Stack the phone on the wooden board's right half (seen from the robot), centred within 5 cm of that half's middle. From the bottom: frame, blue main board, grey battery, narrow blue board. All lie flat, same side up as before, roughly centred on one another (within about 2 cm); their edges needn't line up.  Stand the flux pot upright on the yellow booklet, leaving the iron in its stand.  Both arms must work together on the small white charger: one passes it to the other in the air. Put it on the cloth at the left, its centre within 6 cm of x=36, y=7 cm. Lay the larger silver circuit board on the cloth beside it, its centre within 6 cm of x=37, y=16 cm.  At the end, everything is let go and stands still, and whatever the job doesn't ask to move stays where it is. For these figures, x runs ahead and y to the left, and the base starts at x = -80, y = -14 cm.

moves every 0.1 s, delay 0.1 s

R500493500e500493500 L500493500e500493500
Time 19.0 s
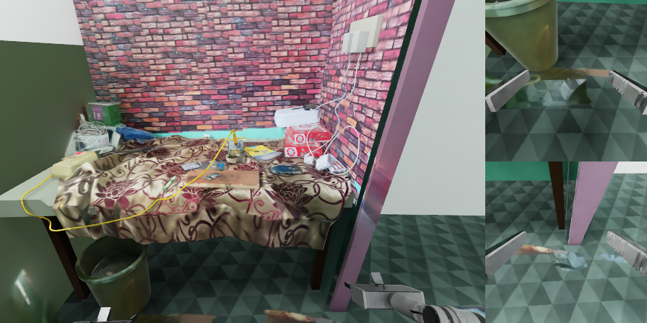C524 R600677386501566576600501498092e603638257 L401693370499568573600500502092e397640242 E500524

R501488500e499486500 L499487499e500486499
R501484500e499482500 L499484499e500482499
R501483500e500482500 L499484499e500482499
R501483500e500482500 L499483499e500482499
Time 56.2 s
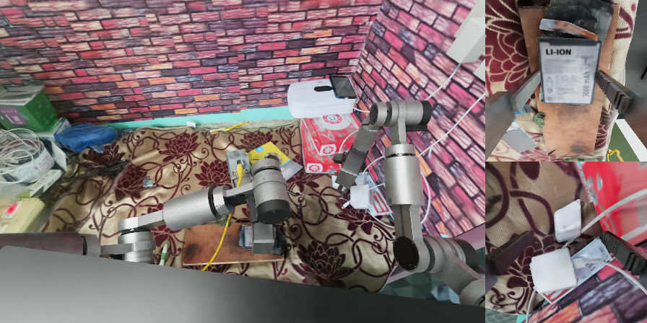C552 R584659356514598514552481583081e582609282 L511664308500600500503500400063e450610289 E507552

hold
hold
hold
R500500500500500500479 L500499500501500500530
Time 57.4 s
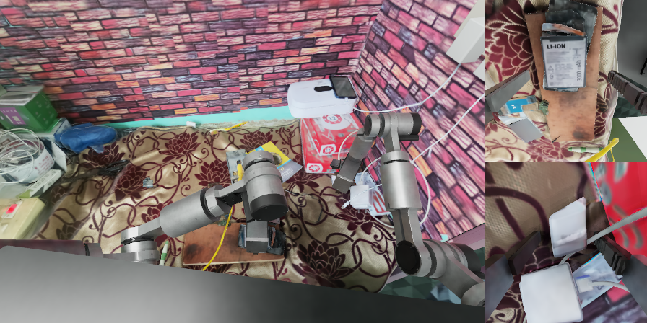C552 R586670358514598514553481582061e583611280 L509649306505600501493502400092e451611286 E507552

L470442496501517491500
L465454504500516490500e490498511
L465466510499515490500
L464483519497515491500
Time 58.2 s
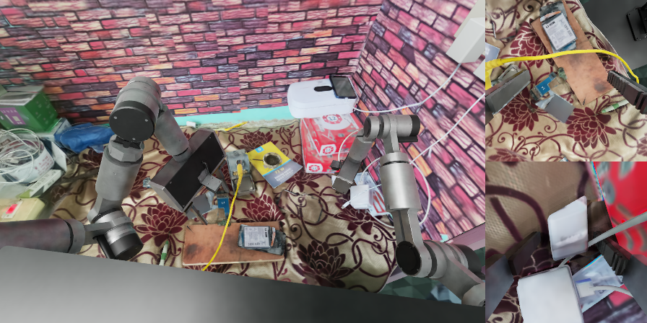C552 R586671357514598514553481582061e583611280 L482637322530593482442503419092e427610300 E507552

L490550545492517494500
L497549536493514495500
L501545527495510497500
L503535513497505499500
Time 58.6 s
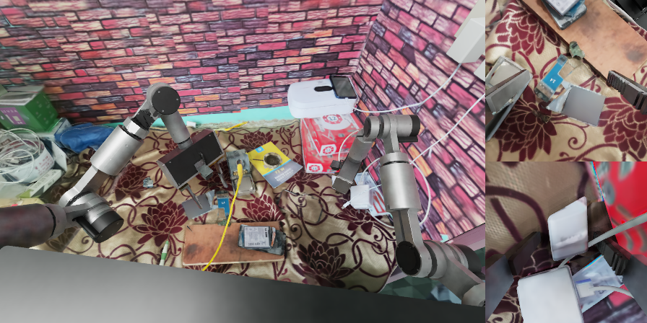C552 R586671357514598514553481582061e583611280 L480656336531589467428500431092e419607305 E507552

L503524502
L502513498
L500505499
L499502500
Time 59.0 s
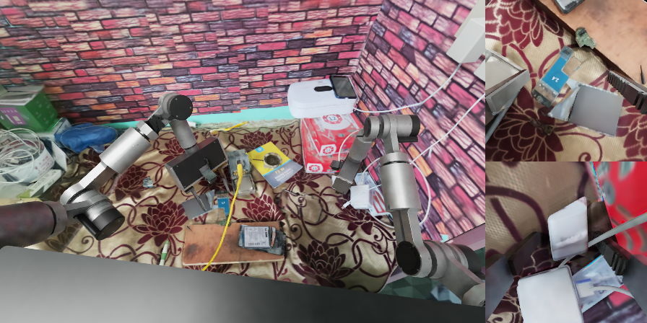C552 R586671357514598514553481582061e583611280 L481660336532589467428500431092e419606306 E507552

L499502500
L499502499
L499502499
hold
hold
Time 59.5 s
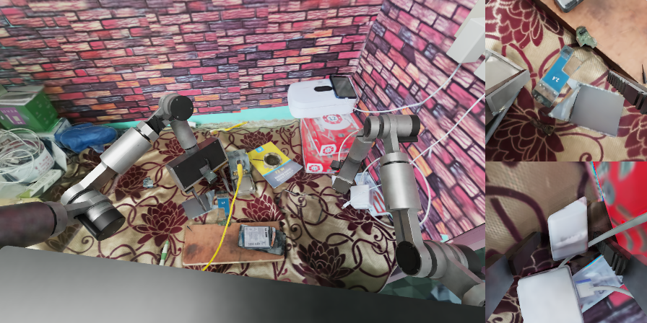C552 R586671357514598514553481582061e583611280 L481661336531589467428500431092e419606305 E507552

hold
R500500500500501501460 L501507500500501499500
R500500500500501501460 L504515499
R500500500500500500465 L505520497
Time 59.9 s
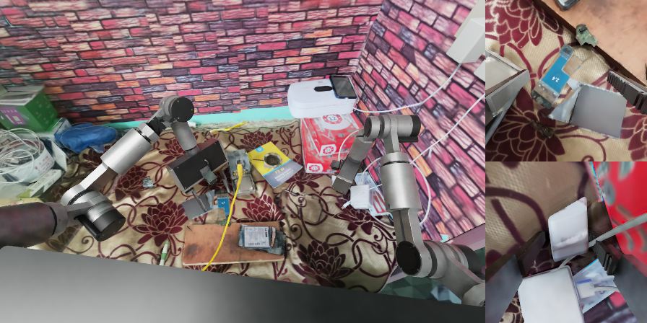C552 R586671357514598513554481582038e583611280 L482665336532589467427500432092e420607305 E507552

R500500500500500500478 L505522496
R500500500500500500478 L504517496
R500500500500500500478 L503513497
R500495500 L501506499
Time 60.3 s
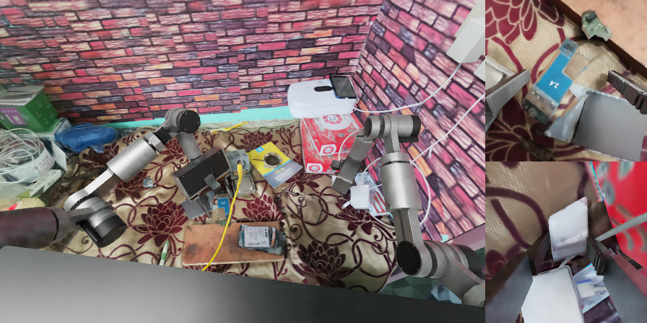C552 R586670357514598513554481582038e583611280 L483671335532589467427500432092e421609303 E507552

R500489500
R500488500
R500489500
R500493500
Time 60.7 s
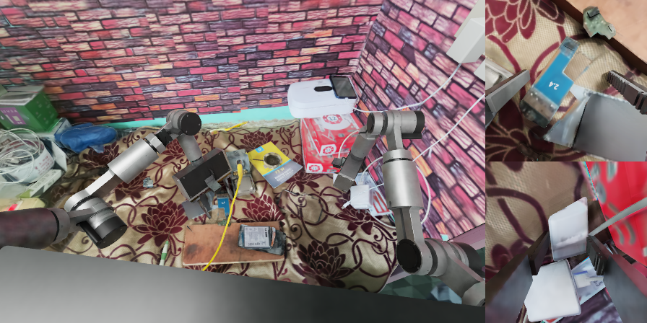C552 R586666357514598513554481582038e583610281 L484672335532589467427500432092e421609303 E507552

R500498500
hold
hold
L500500500500501500460
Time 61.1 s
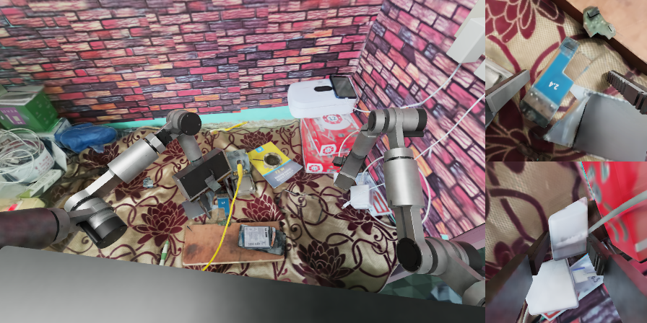C552 R586666357514598513554481582038e583610281 L484672335532589467427500432092e421609303 E507552

L500500500500501500460
L501500500500500500460
L500500500499500500460
L501500499499500500460
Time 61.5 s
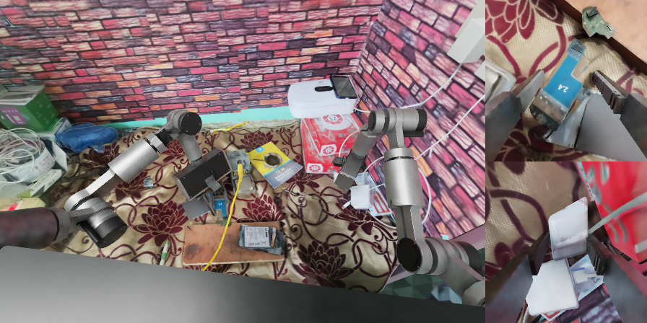C552 R586666357514598513554481582037e583610281 L484672335532589466427500432045e421609303 E507552

L500499500500500500460
L501498499500500500460
L500499499500500500460
L499500500500500500460
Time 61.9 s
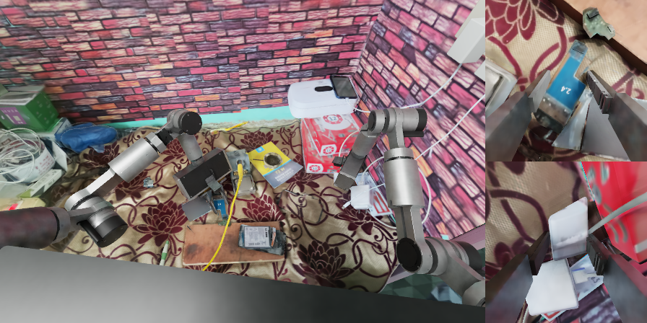C552 R586666357514598513554481582037e583610281 L484671334532588466426501432043e421609303 E507552

hold
L499494501
L498489502
L497488503
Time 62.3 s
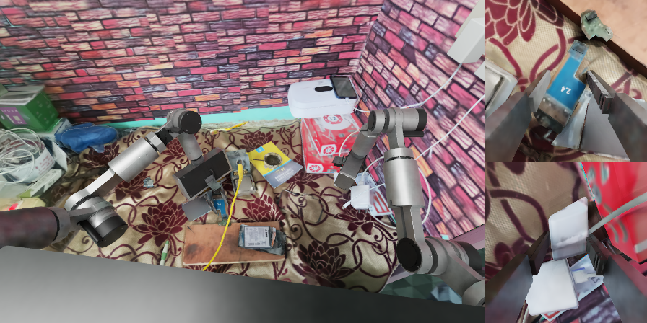C552 R586666357514598513554481582037e583610281 L484669334532589466426500433042e421608304 E507552

L497488503
L498493502
hold
hold
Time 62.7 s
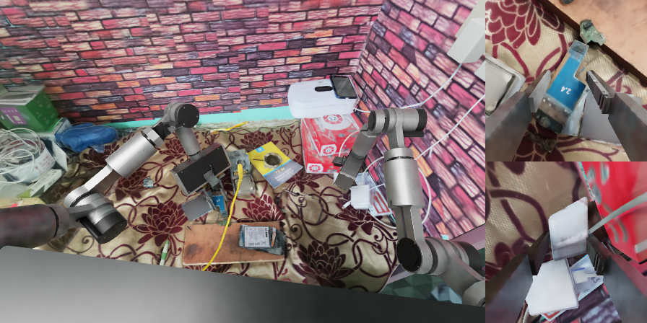C552 R586666357514598513554481582037e583610281 L483666335532588466426501433042e420608304 E507552

hold
L498491495
L497483491
L495467483
L493454475500499500490
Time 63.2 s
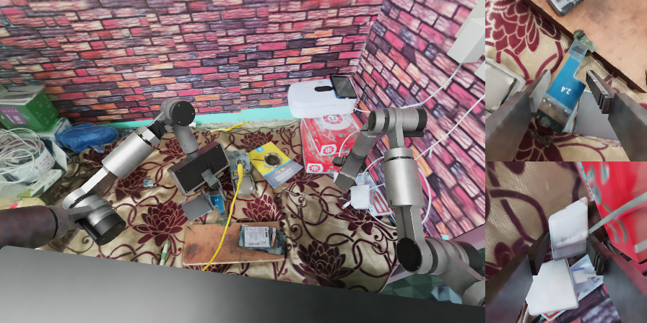C552 R586666357514598513554481582037e583610281 L482658331532588466426500432042e420609303 E507552

L496447469500498500490
L499445465500497500490
L510451465500497500490
L519458466500497500490
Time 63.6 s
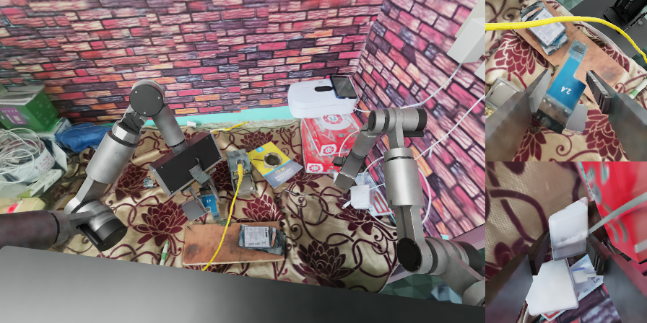C552 R586666357514598513554481582037e583610281 L483634315533589468431499427042e426610300 E507552

L532468466501497499490
L541478466501496499490
L544497474500495500490
L545512481500495500490
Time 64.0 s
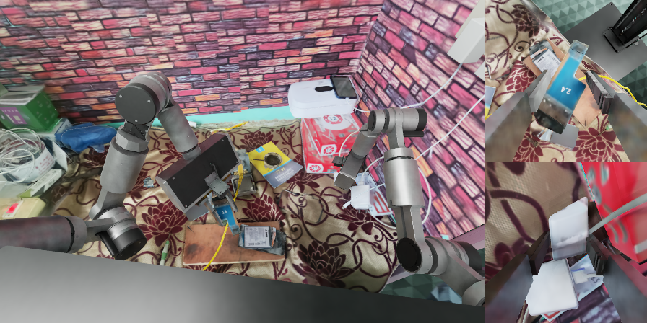C552 R586666357514598513554481582037e583610281 L499627304536589470435501424042e435610297 E507552

L539528490500494500490e505509487
L532539498500494500490e497512488
L526550505500494500490
L519557510500494500490
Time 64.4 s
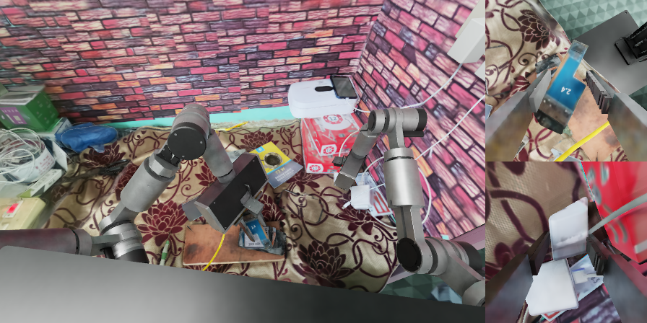C552 R586666357514598513554481582037e583610281 L514643302539588473442501419042e438614291 E507552

L510547509499495500490
L505535506500497500490
L502523502
L500514500
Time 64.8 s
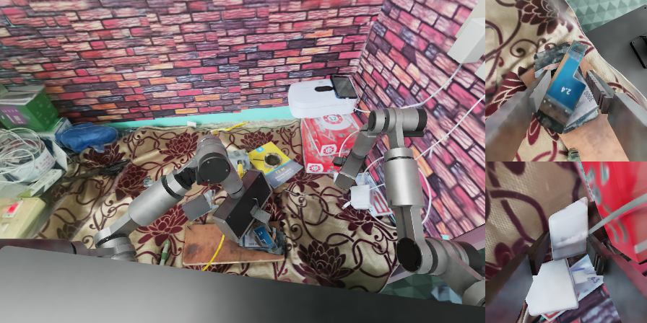C552 R586666357514598513554481582037e583610281 L517659305540588475446501416041e435619287 E507552

L500506500
hold
hold
hold
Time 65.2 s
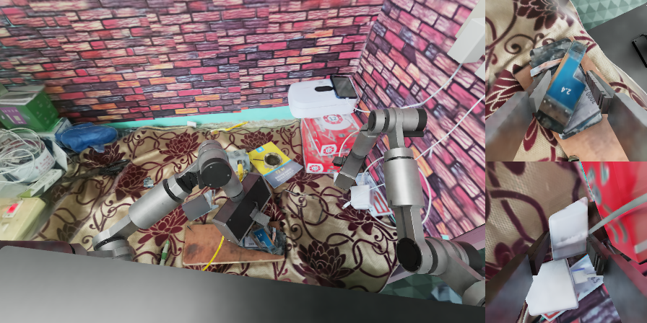C552 R586666357514598513554481582037e583610281 L517660305540588475446501416041e435619287 E507552

L500499500499500500519
L500499501499499500519
L500499501500499500515
L500499500
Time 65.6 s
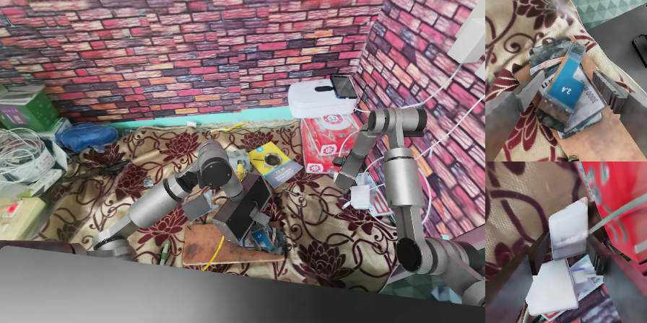C552 R586666357514598513554481582037e583610281 L517660305540588475446500416059e435619287 E507552

L500492502
L500486503499498501500
L506477513496491505500
L511472522493485508500
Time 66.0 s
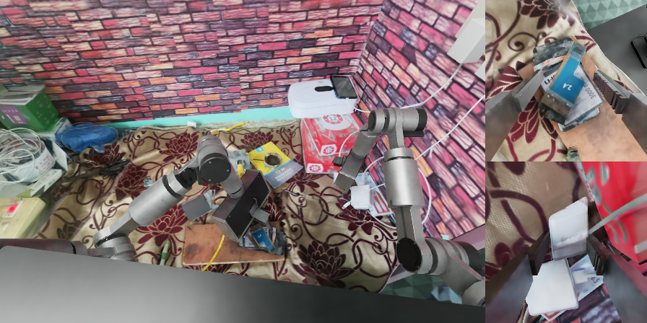C552 R586666357514598513554481582037e583610281 L517654310537589475455494411059e440613291 E507552

L512467535489478509500
L511464546485471509500
L508464550482468506500
L504467552481468503500
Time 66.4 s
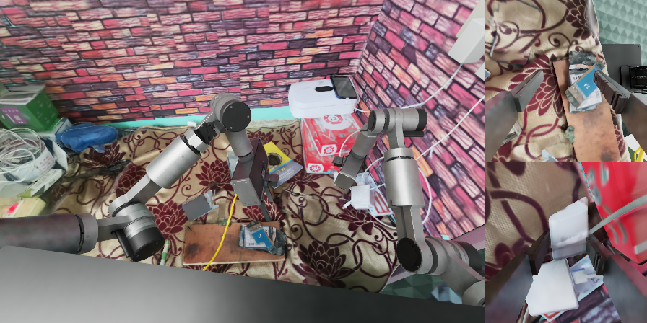C552 R586666357514598513554481582037e583610281 L521642326538587470492471405059e447599300 E507552

L503468552481468498500
L502470551482468496500
L502472548485471494500
L501475543486474493500
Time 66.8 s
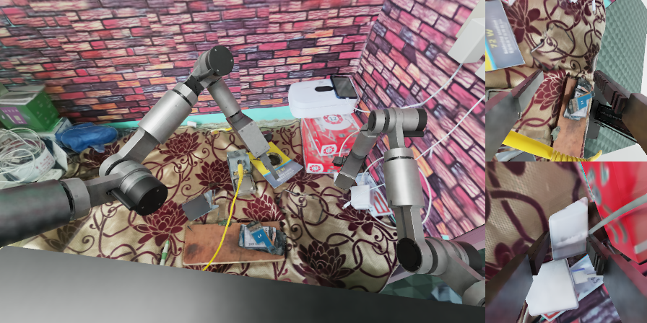C552 R586666357514598513554481582037e583610281 L522628349560574471535443426059e446585310 E507552

L500482530490481494500
L501488520495488495500
L500495509498495498500
L500498502
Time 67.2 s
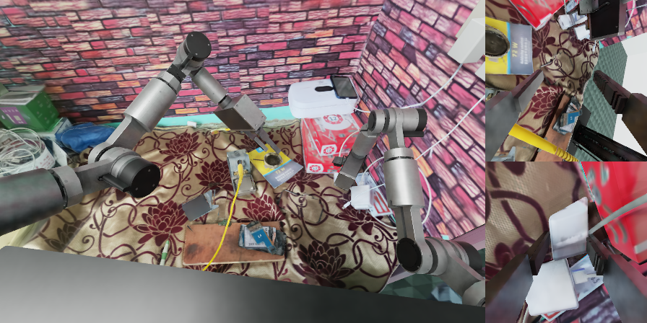C552 R586666357514598513554481582037e583610281 L522624356568569475542436435059e443582312 E507552

hold
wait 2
R493495498502501503490
R486491496504501506490
R471484492507502511490
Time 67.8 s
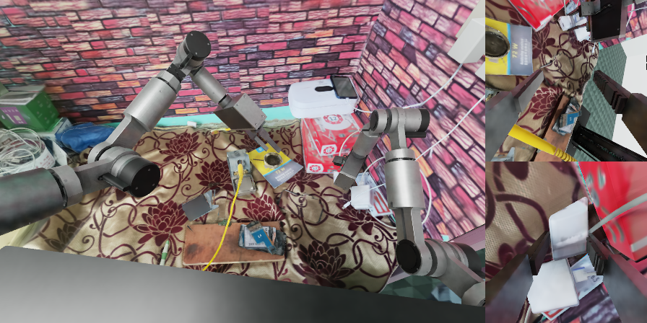C552 R582662356508598518556481580037e581613277 L522624356568569475542436436059e443582312 E507552

R459478490510504515490
R448473490513505519490
R441469492515505522490
R438468495517506523490
